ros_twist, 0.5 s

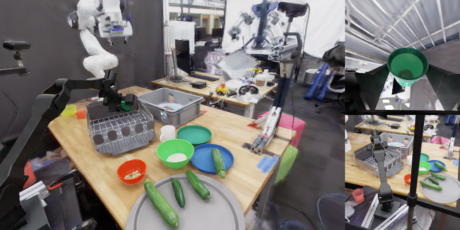R 572 326 145, 64 28 -72, -49 87 -9, 69. Camera 124 -537 511, 62 65 -44, 70 -71 -6

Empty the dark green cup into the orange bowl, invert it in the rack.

twist: {linear: {x: 0.006, y: 0.004, z: -0.036}, angular: {x: 0.00, y: 0.00, z: 0.01}}
gripper: {position: 0.067}
